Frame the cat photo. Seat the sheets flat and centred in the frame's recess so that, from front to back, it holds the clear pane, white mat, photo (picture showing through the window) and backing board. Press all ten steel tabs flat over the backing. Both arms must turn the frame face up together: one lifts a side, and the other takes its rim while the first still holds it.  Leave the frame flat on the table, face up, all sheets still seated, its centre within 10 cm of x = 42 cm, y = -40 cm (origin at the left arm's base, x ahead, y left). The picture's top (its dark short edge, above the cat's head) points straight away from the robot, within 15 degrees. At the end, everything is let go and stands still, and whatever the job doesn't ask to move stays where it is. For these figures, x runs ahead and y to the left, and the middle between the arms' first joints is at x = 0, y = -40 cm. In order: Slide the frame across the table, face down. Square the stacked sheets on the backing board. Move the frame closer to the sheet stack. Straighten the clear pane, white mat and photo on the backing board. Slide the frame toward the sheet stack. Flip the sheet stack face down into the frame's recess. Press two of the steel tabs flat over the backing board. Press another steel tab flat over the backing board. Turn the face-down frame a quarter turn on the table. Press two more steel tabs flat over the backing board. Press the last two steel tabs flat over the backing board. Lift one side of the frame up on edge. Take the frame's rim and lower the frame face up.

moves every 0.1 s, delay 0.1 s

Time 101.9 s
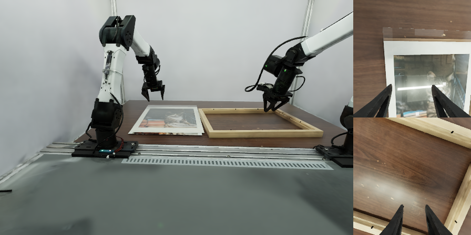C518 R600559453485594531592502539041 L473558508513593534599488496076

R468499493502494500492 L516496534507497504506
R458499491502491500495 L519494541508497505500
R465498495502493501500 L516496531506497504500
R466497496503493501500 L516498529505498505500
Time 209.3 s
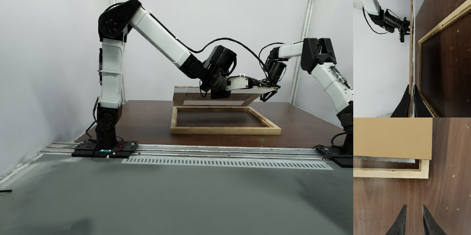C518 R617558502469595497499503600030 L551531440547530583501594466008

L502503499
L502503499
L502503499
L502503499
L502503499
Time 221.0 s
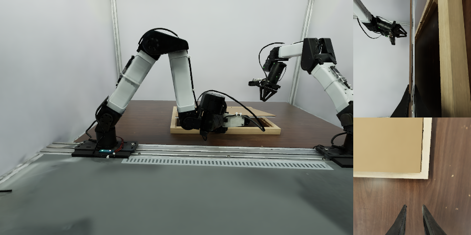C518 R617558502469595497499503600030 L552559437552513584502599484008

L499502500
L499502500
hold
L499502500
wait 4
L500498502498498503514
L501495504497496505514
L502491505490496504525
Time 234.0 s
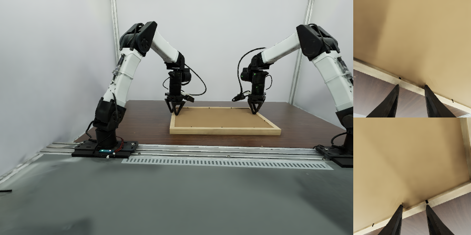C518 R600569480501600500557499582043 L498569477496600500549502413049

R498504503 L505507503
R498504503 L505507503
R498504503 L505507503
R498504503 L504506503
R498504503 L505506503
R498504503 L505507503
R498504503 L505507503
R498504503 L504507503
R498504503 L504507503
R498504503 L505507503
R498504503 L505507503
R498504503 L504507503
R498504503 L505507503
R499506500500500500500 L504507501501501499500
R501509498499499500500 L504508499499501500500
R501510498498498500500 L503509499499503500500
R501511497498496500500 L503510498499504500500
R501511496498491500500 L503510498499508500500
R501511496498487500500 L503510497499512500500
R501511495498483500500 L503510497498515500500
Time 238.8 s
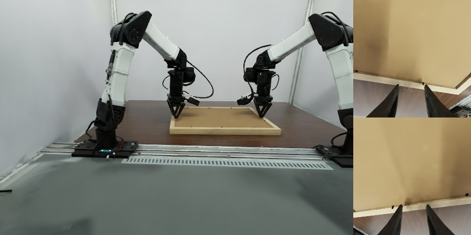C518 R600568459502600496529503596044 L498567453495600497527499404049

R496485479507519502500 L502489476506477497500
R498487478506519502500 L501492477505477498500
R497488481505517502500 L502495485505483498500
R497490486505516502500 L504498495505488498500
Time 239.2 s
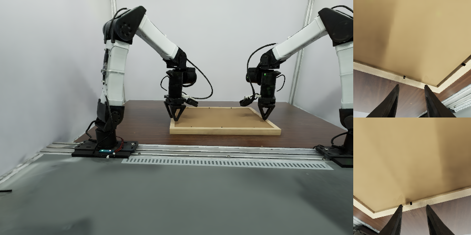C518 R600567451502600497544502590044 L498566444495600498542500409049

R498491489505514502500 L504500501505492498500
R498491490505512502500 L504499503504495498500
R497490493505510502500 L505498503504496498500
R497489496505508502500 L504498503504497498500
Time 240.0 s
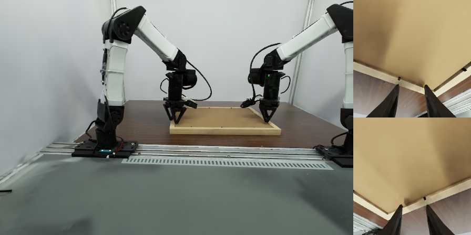C518 R600568446502600498557501582044 L498568444496600499547501412049

R497497503504501502500 L504494503504498498500
R497495504504501502500 L503493503503499499500
R498494503504501501500 L502494503503499499500
R498493503503500501500 L501496502
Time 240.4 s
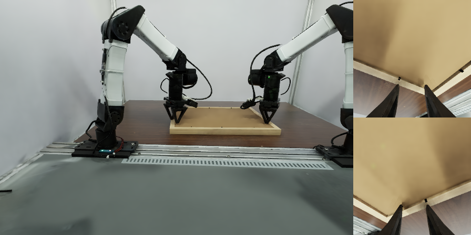C518 R600569445502600498557500582044 L499567444497600501548502413049

R498493503503500501500 L501498502
R498493502503500501500
R498493503503500501500
R499495502
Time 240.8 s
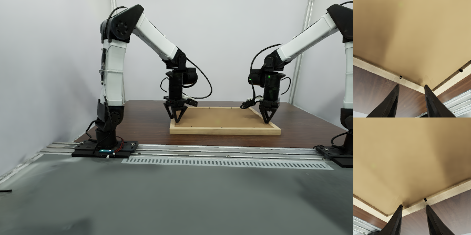C518 R599568446501600500557499582044 L499566444497600502549503413049

R500498501
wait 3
R500505500 L502504500
R500509499 L502509500
R501512499 L502511500
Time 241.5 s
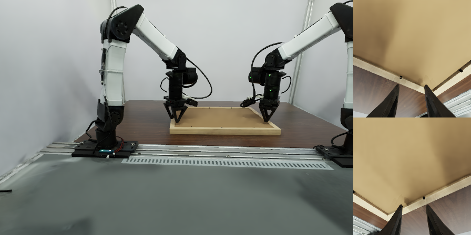C518 R599567446501600502557498582044 L499566445498600502549503413049

R501513499 L500514499
R501511498498498500500 L497514496497501502500
R502509496497498499500 L493515492496501504500
R502509495496496499500 L492514491495503504500
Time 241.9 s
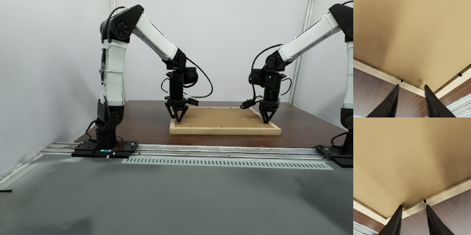C518 R599569446500600503557498582044 L500567446500600504549504413049

R503509494496495499500 L492515491495504504500
R503509494496490499500 L492514491495508504500
R502509494496486499500 L493514491496512504500
R501507494496483499500 L493513491496515504500
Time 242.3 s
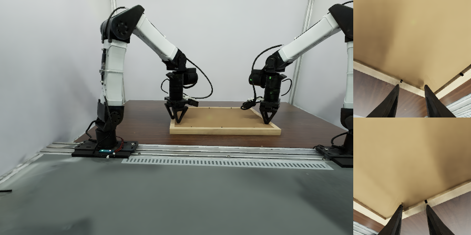C518 R600569446501600502553498584044 L500567445499600504546504411049

R501507494496481499500 L493513491496517504500
R501507494496479499500 L495512491496519503500
R500508494496478499500 L495512492496520503500
R500507493496476500500 L495511492496521503500
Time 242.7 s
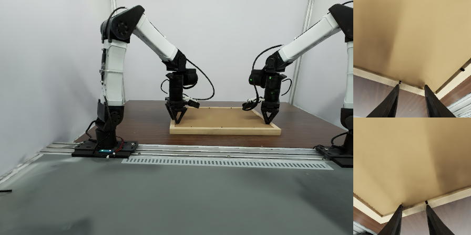C518 R600569445501600502541498591044 L500568445499600503534504406049

R500508493496475500500 L495511492497521503500
R499508493496471500500 L497511492497524503500
R498508492496468499500 L498511492497526503500
R498509492496468499500 L499510492496527503500
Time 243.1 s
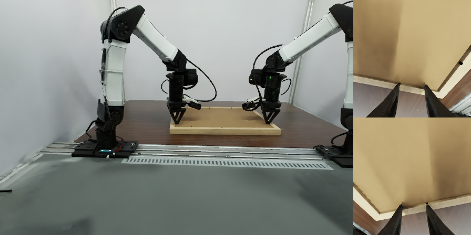C518 R599569445500600502522498597044 L500568444499600504516504401049

R498509492496469498500 L498511493496526503500
R499510492495474498500 L498511493495522503500
R500509493494478498500 L499511493495519503500
R500509493493483498500 L499510493494515503500
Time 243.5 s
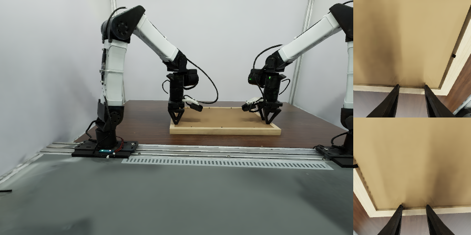C518 R598569445499600503499497600044 L500569444498600503496503400049

R500509493491486498500 L500509494493512503500
R500509494492489497500 L500508494493510503500
R500509494492490497500 L500508494494509503500
R499501497497499498500 L502499496497501501500
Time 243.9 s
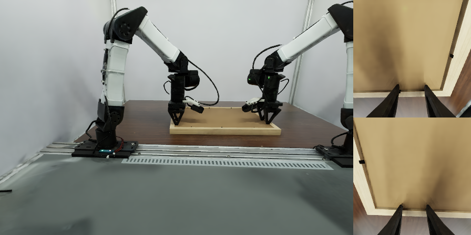C518 R597570445498600501490499599044 L502570444498600502488502401049

R498492499501508500500 L504490498501493499500
R499487500501511500500 L503486498501490499500
R499482500501512500500 L502482498501489499500
R503468502500508500500 L497469501500492499500
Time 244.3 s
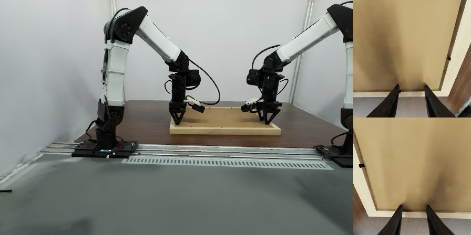C518 R597569445499600502496498600044 L503568444499600503493503400049

R504456506500505500500 L494458504500495500500
R507459520499503500500 L491461517499497500500
R511468531497502500500 L487471527497497501500
R513485523495502499500 L484487523496498503500
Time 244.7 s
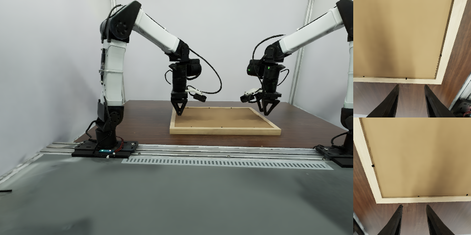C518 R596556451497600506502494600044 L504556449503600506498506400049

R513497522493500497500 L484497523495500504500
R511503517492498497500 L487504519494502505500
R508500522493497498500 L490504522494502504500
R506499518495497499500 L491503518495502503500
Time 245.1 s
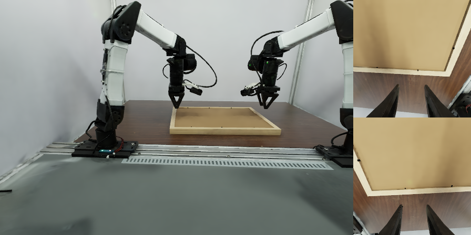C518 R599555459499600504504496600044 L501553457501600505501505400049

R507499514495498499500 L492503514495502502500
R505501510494497499500 L493503509495503502500
R504500511495498499500 L494503510495502502500
R504502511495498500500 L494504511495502502500
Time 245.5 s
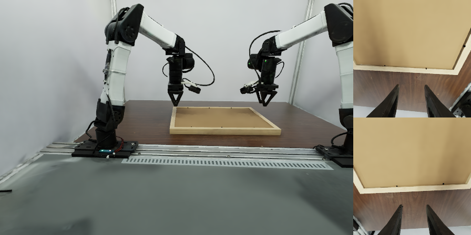C518 R600554464499600503504497600044 L500552462500600505501505400049

R506502509495498500500 L494505509495502502500
R505502508495498500500 L494505507495502501500
R504502508495498500500 L494505507495501501500
R503502508495498500500 L494504507495501501500
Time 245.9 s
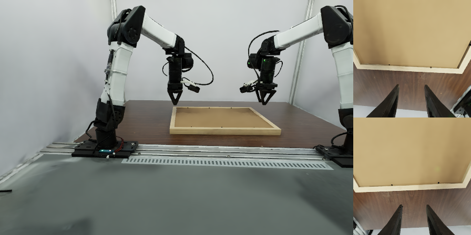C518 R601553467499600503504497600044 L499552465500600504500504400049

R503503506495498500500 L495504506495501501500
R503503503495498500500 L496505502495502501500
R503503500495498500500 L496506499495502501500
R502503499495498500500 L497506498495502501500
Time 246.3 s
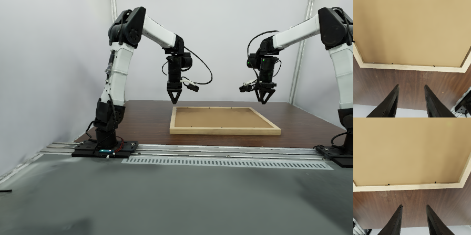C518 R601553469500600502504498600044 L498552466499600504500504400049

R501504500496499501500 L497506499495501501500
R501504500496499501500 L497506499495501500500
R501504500496499501500 L498506499496501500500
R500502499497499501500 L498504498
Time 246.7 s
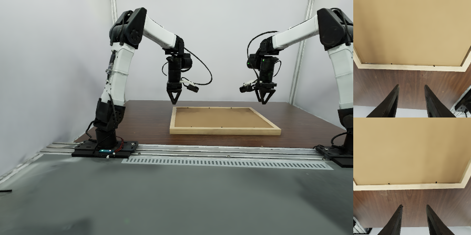C518 R602554469500600500503500600044 L498553467499600501500501400049

L500502498
R499499498 L501501498
hold
hold
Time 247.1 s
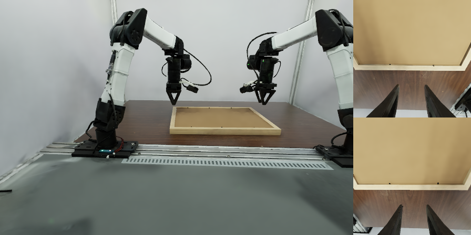C518 R602554469499600498502502600044 L498553466499600500499500400049

hold
hold
R499499490501508499500 L501501489500493501500
R497499480502515499500 L501501479501486501500
R497499470502522499500 L502501469501479501500
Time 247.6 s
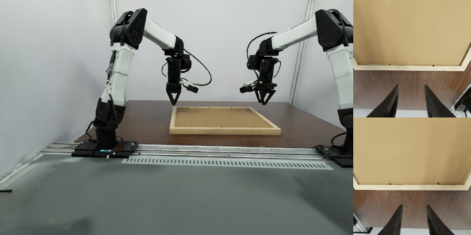C518 R602555467500600497506503600044 L497554465498600499502499400049

R495497465503526499500 L503497463503475500500
R493493468506528500500 L506490466506473498500
R494495470507530500500 L506489469507472498500
R495499470506531499500 L505493471507471498500
